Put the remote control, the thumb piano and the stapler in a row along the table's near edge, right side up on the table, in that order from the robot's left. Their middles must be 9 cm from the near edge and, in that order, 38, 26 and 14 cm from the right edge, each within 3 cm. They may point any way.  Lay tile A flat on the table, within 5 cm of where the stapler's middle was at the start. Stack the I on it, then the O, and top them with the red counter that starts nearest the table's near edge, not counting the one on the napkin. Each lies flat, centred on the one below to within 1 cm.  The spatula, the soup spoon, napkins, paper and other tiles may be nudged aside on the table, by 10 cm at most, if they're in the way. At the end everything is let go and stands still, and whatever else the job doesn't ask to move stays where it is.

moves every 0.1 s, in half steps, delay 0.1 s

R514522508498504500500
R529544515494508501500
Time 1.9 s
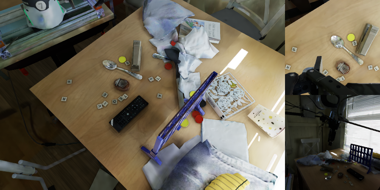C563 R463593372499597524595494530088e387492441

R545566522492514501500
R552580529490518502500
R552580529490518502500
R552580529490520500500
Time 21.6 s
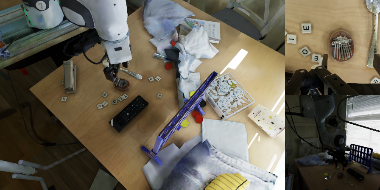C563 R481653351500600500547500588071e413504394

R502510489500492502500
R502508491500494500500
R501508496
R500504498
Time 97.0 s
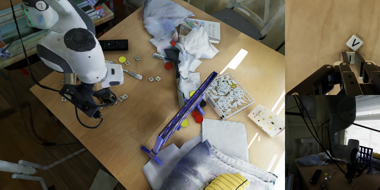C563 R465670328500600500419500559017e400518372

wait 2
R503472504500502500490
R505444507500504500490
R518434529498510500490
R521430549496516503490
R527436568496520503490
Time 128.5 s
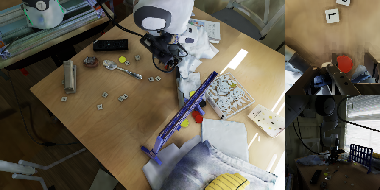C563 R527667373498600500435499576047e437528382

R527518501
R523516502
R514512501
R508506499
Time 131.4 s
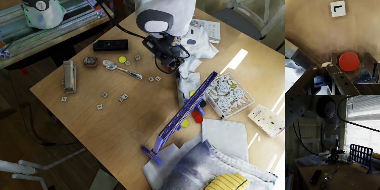C563 R530669373500600500436500577044e439530381

R502502500500500500460
R502502500500500500466
R502502500500500500470
R502502500500500500470
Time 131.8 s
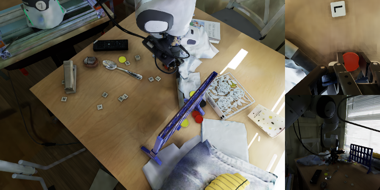C563 R530669373500600500436500577030e438530381

R502502500500500500470
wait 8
R490484490
R476466480
R453438490500506500490
R430410507500510500490
R408418529502512502490
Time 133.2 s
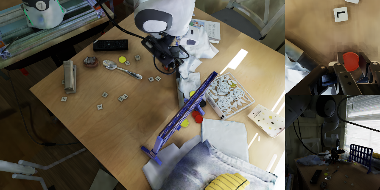C563 R528665370501600499438501578030e435526382

R392432544500514502490
R387454549500514502490
R387470551500514502490
R395480548500514500490
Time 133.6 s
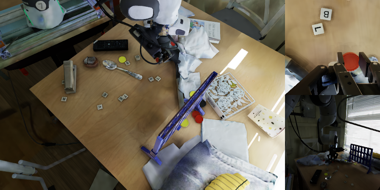C563 R515658375500600499442500581030e428516386

R406482540500514500490
R419482533500512500490
R442482525500510498490
R453482521500508498490
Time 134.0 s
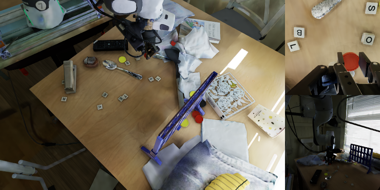C563 R504658380499600499446500584030e423511390

R461484517502508498490
R464486517502508498490
R466488514502506498490
R470488514500506498490
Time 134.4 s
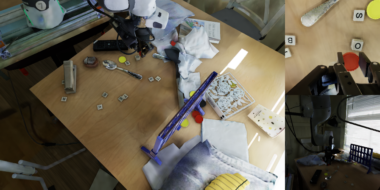C563 R500658382500600500447500585030e421508392

R472488513500506498490
R472488513500506498490
R474486511500506498490
R479486508
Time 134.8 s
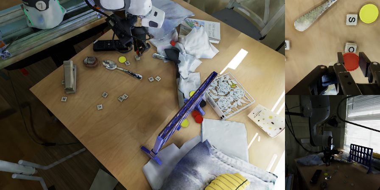C563 R497658383500600500448500586030e420507393

R485486505
R489486504
R492488503
R492488503
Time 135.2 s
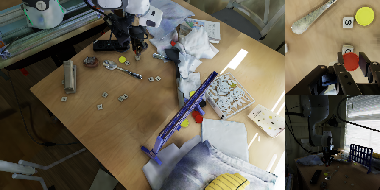C563 R496657384500600500450500586030e419506395

R494492501
R498496500
hold
hold
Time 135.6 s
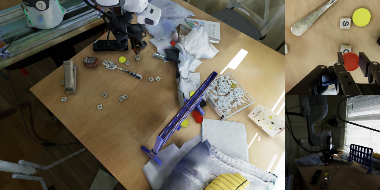C563 R495656384500600499451501587030e419505396

hold
hold
hold
hold
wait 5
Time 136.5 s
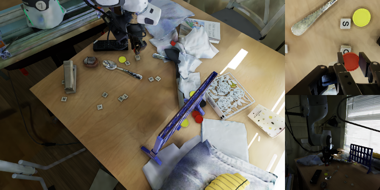C563 R495656384500600499450501587030e419505396

hold
hold
hold
hold
hold
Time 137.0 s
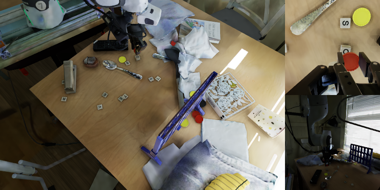C563 R495656384501600500450501587030e419505396

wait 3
R498514498
R498528498
R498536500
R502538502
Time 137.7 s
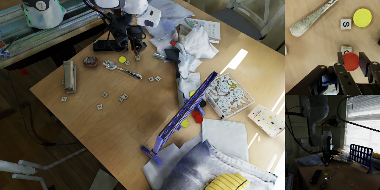C563 R494659384500600500450500587030e420506394

R505534503
R507528503
R509524502
R509522502
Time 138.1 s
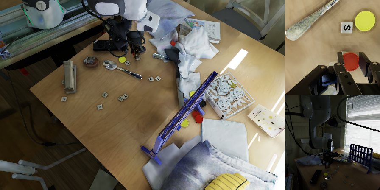C563 R494663384500600501449499586030e422509392

R509518502
R507518503
R506512501
R506508501
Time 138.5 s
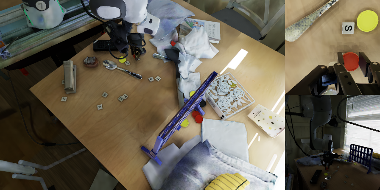C563 R494665384500600501449499586030e423510390

R506504501
R504502501
R504500501
R503500504
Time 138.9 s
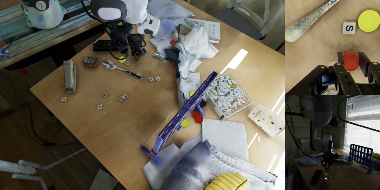C563 R495666384500600501449500586030e424511390

hold
hold
hold
hold
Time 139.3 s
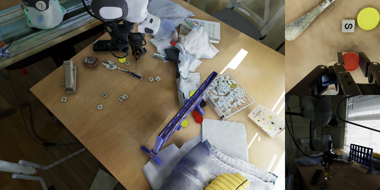C563 R495666384500600500450501587030e424511390

hold
R500498498500500502520
R500498498500500502520
R500498498500500502520
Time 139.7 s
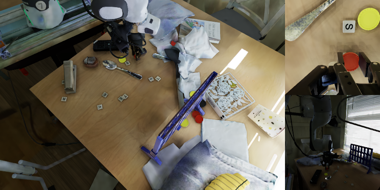C563 R495666384501600499450501587036e424511390

R498500500500500502513
hold
hold
R496500501
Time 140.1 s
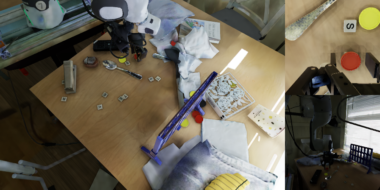C563 R496666384501600499450501587050e424511390

hold
hold
hold
hold
hold
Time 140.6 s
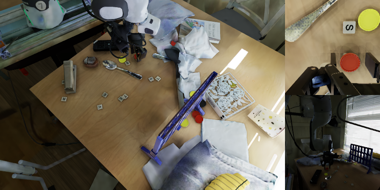C563 R495666384500600499450500587050e424511390

hold
hold
hold
hold
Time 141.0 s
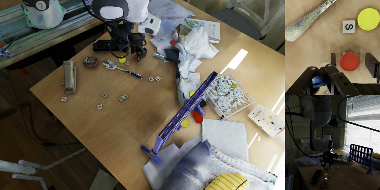C563 R495666384500600499451500587050e424511390

R500480500
R500460500
R498422498
R495390495
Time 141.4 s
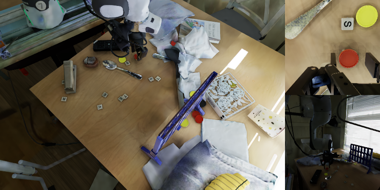C563 R497663385500600502451499587050e422509392

R486376492
R478378492494496501500
R472416493492496501500
R470454493492496501500
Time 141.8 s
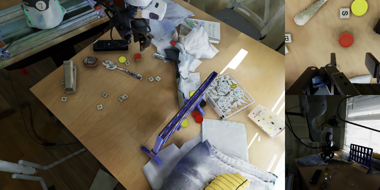C563 R499646385501600503451498587050e415502400

R472482493492498501500
R479496496
R487498494
R491498494
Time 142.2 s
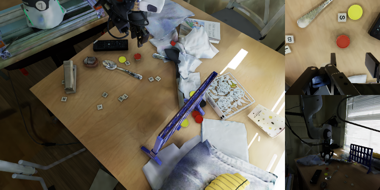C563 R496644385500600501451499587050e413499406

R495496493
R497496494
R502496498
hold
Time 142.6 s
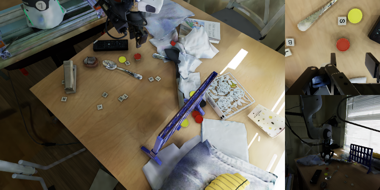C563 R495643384499600500451500587050e413498406

R504500501
R504502501
hold
hold
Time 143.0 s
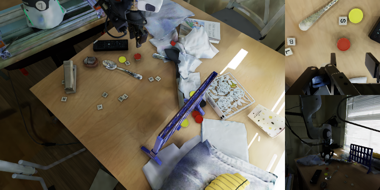C563 R495643384500600499450501587050e413498407

hold
hold
hold
hold
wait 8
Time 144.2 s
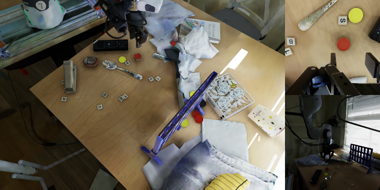C563 R495644384500600500451500587050e413498407

done
